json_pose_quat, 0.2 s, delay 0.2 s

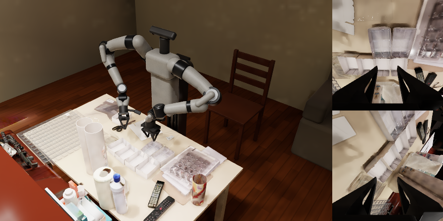R 308 -87 136, 42 47 -77, 50 59 63, 51. L 287 122 157, -2 -1 -100, -2 100 -1, 48. Base. Camera 1223 1061 1254, -62 -55 -56, -66 75 0
{"right": {"position": [0.308, -0.087, 0.136], "rotation": [0.122, 0.324, 0.884, 0.313], "gripper": 0.051}, "left": {"position": [0.287, 0.122, 0.157], "rotation": [0.009, 0.008, -1.000, 0.004], "gripper": 0.048}, "base": [0.000, 0.000, 0.000]}

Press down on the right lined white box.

{"right": {"position": [0.293, -0.064, 0.109], "rotation": [0.101, 0.218, 0.885, 0.400], "gripper": 0.039}, "left": {"position": [0.287, 0.114, 0.145], "rotation": [-0.006, 0.017, -1.000, 0.000], "gripper": 0.037}}
